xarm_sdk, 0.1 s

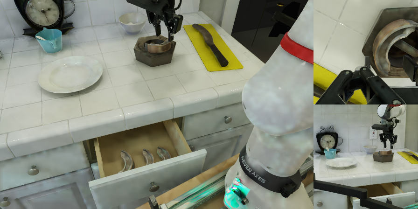R 519 -49 316, 6 -12 -99, 95 32 2, 54. Camera -130 374 714, 62 -38 -69, -51 -86 1
arm.set_servo_cartesian([519.3, -49.5, 316.0, 179.0, 7.7, 108.4])
arm.set_gripper_position(525)

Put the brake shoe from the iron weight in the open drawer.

arm.set_servo_cartesian([515.7, -50.1, 313.5, 179.9, 7.5, 108.8])
arm.set_gripper_position(530)
